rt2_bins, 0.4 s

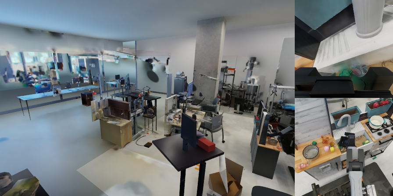R 606 -159 87, 84 15 -52, -11 -89 -45, 54. Camera 1027 2990 1475, 56 -79 -25, -81 -58 0

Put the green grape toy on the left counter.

0 128 127 128 128 128 126 88
